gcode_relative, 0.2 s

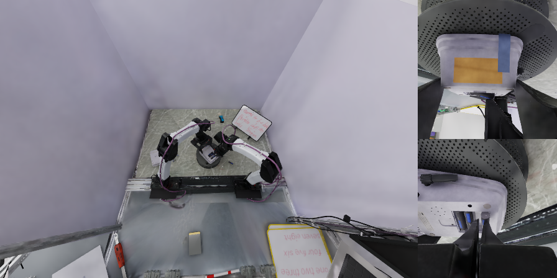R 197 -66 125, 18 15 -97, -72 -65 -24, 5. L 248 12 121, -16 -14 -98, 68 -73 -1, 84. Camera -160 12 972, 50 -3 -87, 1 -100 3

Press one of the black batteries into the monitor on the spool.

T1 G91 G1 X-1.0 Y1.1 Z-6.0 A-1.1 B1.1 C0.4 S5.7
T2 G91 G1 X0.0 Y0.0 Z0.0 A0.0 B0.0 C0.0 S42.5
